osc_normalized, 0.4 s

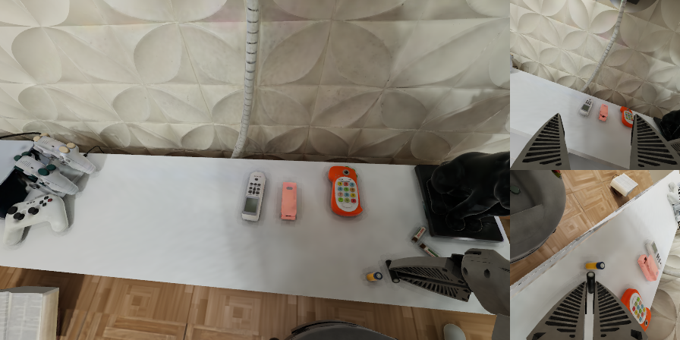R 476 -14 46, 19 57 -80, 54 62 57, 12. L 342 276 228, 92 2 -39, 14 -94 30, 119. Camera 408 233 565, 47 11 -87, 9 -99 -8

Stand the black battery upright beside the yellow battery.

[-0.046, -0.016, -0.005, 0.212, 0.294, -0.269, 0.86, 0.000, 0.000, 0.000, 0.000, 0.000, 0.000, -0.99]
